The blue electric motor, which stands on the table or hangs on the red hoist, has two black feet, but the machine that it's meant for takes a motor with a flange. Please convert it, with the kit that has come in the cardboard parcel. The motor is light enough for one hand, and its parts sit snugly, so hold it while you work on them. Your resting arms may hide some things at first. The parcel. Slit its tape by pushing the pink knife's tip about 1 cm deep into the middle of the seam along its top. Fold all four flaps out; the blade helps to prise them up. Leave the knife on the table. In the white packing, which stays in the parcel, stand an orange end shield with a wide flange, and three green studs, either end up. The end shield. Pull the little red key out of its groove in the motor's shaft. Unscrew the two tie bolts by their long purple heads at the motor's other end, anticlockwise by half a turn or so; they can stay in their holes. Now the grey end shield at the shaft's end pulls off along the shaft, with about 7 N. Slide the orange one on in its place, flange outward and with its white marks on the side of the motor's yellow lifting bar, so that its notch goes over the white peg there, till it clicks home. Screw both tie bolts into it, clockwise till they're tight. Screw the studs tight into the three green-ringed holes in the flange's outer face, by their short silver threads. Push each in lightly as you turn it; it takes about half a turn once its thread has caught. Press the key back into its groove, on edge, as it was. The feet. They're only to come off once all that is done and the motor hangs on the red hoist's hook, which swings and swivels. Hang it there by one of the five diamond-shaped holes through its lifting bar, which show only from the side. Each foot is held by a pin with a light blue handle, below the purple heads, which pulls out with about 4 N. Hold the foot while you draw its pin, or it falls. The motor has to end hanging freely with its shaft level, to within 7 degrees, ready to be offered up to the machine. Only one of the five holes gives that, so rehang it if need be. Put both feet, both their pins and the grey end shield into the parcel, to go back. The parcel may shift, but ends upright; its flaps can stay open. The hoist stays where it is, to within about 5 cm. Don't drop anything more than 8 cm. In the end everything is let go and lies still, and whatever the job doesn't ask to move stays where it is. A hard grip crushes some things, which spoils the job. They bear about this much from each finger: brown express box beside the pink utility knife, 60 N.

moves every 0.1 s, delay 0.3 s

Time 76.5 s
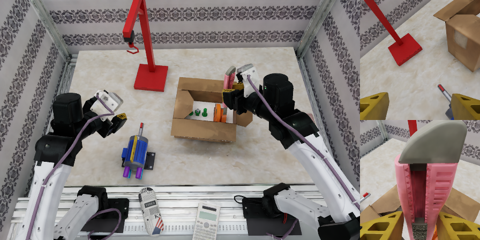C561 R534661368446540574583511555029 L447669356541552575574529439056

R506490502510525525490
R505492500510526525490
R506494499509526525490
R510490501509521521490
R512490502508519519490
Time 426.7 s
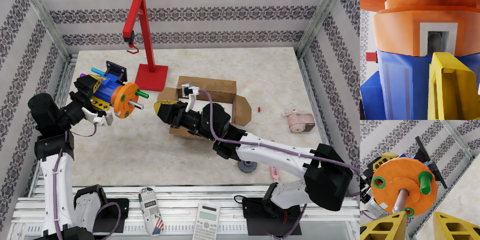C561 R479661355412497548535564569024 L438658367558514580495599487086

R500501500567503463500 L502502499
R500501500567503463500 L502503499
R500501500567503463500 L502503499
R501501499547502470500 L502502499
R503502499527502478500
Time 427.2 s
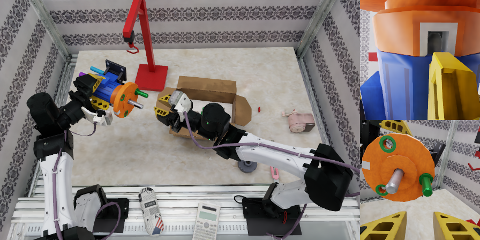C561 R479661355412497548547478585024 L438657367558514580494599488086

R509503499508503482500
R513501501497505483500
R518501504491507482500
R521502508488509481500
R525512512485510479500
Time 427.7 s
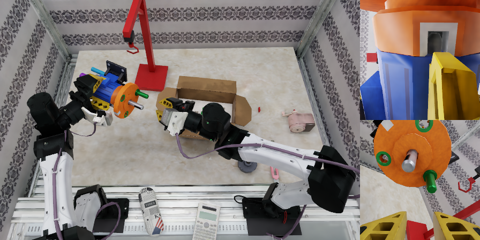C561 R480663354412505548531431565024 L438658367559514580494599487086

R529521516483511477500
R534527520482511476500
R535528520482511476500
R535531521481511476500
R532535521481510475500
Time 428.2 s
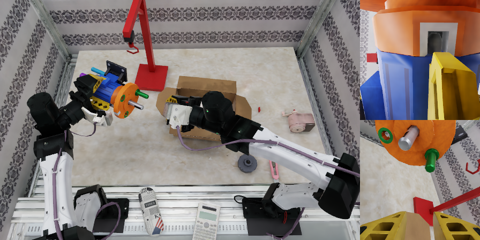C561 R487664356419529551522434572024 L438658367559514580494599487086

R532541521480509475500
R533542521480509475500
R534540520480508475505
R533537519481508476505
R532537517481508476505
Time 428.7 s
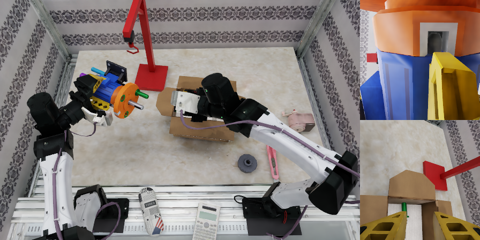C561 R499672364437558551516444582023 L438658367559514580494599487086

R532538516481508476500
R531538515481509475500
R530537513481509475500
R525528507485507480500
R524526503486506481500
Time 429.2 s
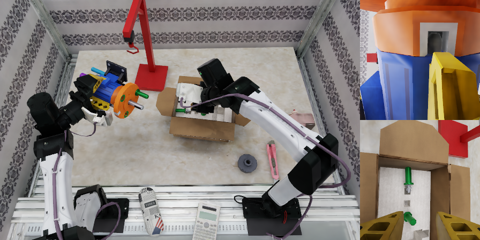C561 R508684373458581542511459590029 L438658367559514580494599487086

R523523501486506482500
R520522504487506483500
R518520502489506486500
R518519499489506486500
R517516498490506486500
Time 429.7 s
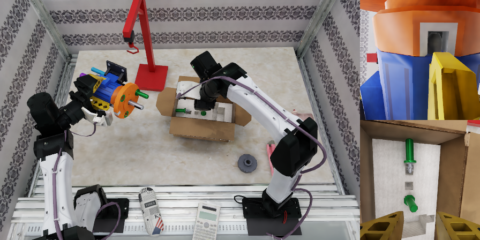C561 R513691377477592531510470595029 L438658367559514580494599487086

R515515500490506487500
R516518499489507486500
R515517498490506488500
R515516497490507487500
R515516496490507487500
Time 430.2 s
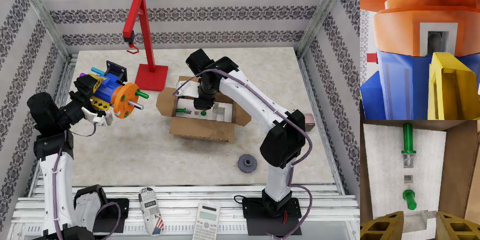C561 R515695379487596525510476597029 L438658367559514580494599487086

R514513497492506489500
R514512495493505491500
R513509494494504492500
R512508495494504493500
R512508495494504493500
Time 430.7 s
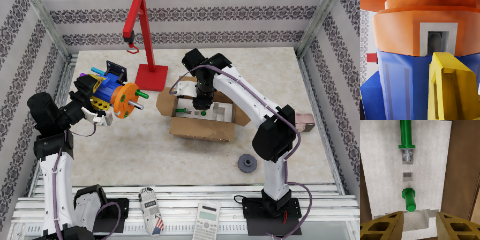C561 R516698380494598520512480597029 L438658367559514580494599487086

R511508495495504493500
R510508496495504494500
R508506496496503495500
R505503498498501497500
R503500499
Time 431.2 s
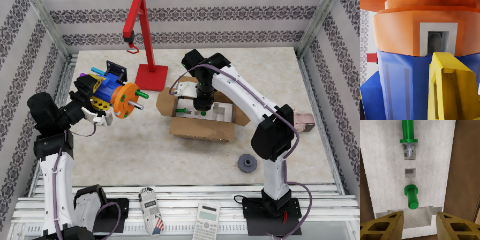C561 R517699379497598519512482598029 L438658367559514580494599487086

hold
hold
hold
hold
R500502500499500501500
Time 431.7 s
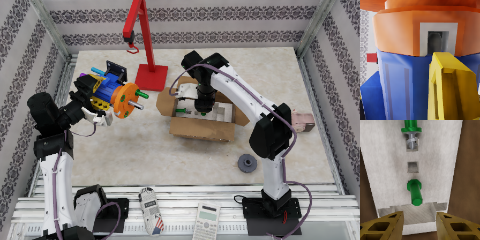C561 R519701378502599515514485598029 L438658367559514580494599486086

R500505500
R501512499497500501500
R501517498495499501500
R500518497495499501500
R498520497496499502500
R495520497496498502500
R494519498497498503500
R492517500498498504500
